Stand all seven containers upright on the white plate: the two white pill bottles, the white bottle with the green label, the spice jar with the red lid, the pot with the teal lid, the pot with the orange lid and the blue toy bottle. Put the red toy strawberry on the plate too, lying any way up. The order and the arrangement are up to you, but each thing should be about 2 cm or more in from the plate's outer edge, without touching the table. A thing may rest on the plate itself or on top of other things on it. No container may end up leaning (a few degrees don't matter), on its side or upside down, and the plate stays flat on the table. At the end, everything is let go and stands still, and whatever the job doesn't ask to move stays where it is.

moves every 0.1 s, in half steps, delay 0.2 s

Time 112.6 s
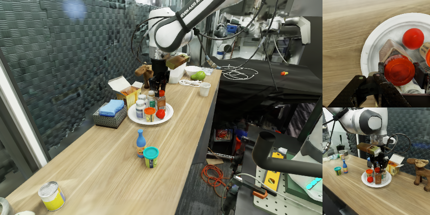C531 R497591429501600499448500415044e588474373

R498500500500498502522
R500500500500498500516
R500502500500498500508
hold
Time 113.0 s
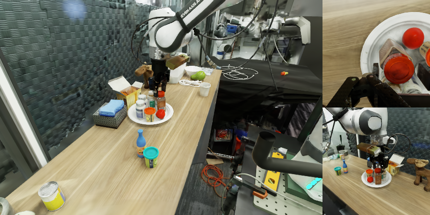C531 R497591429501600500448500415066e588474373

hold
hold
hold
hold
hold
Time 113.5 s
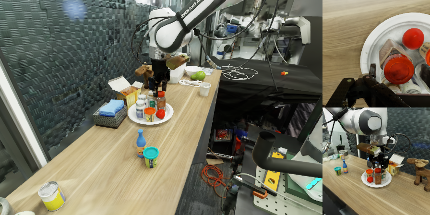C531 R497591429501600500448500414066e588474373

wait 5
R500484500
R500468500
R495446486
R494428472
R491432442497498497500
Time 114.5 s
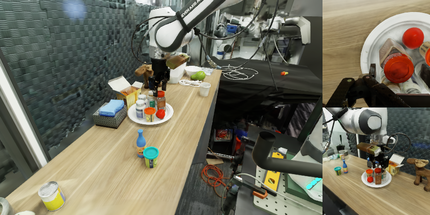C531 R496588429499600501449500414066e589473371

R490444420497494497500
R488464405495492497500
R491480397495492497500
R496492396495492495480
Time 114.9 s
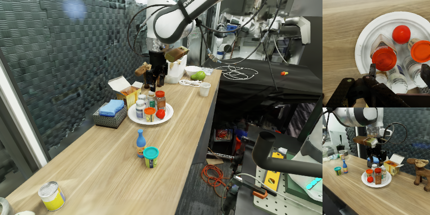C531 R493581422499600502453501412066e591471368

R497496399495492495480
R495496400495492497482
R494494402497492497491
R494494404497490497500
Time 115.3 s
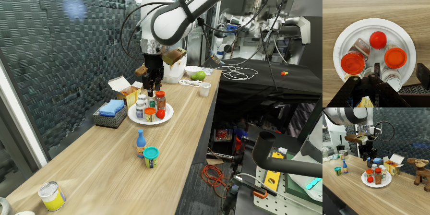C531 R490581407500600501460501408046e592469364

R492494404499490498500
R492494406498490500500
R490496405498492500500
R489496407500492500500
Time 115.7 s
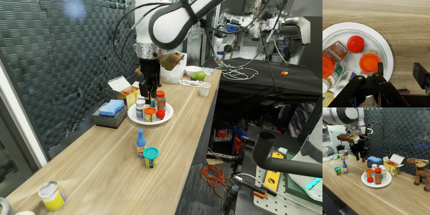C531 R488582393501600500467500405045e592468360

R487496408500492500500
R486496410500490500500
R486496412500490500500
R486496419502492500500
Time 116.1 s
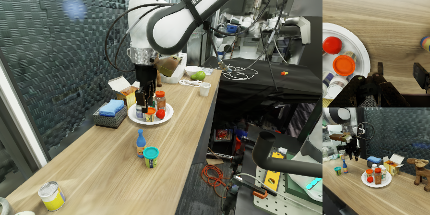C531 R485582378501600499475499403045e591468357

R488496429502494500500
R489496442502496500500
R492496463
R494496472
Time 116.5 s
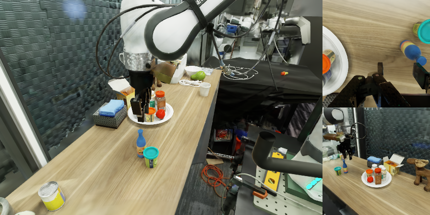C531 R483582367501600499481499402045e591468355

R493498476
R494498474
R494498474
R493498476
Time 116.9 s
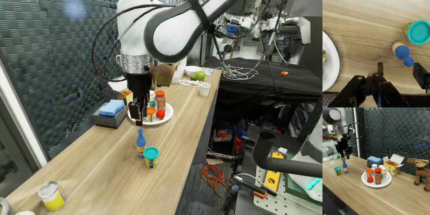C531 R482582364501600499482499402045e590468354

R493500478
R493500478
R492500480
R493500486
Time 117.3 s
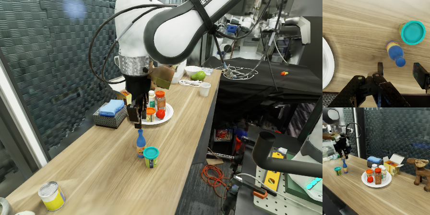C531 R482582360501600499482500402045e590467353

R494500490
R495500495
R495500497
R495500497
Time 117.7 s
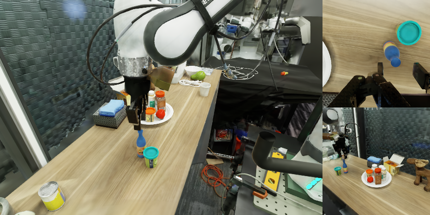C531 R482582359501600500481500402045e590467353

R494500499
R496500501
R496500501
R495500503
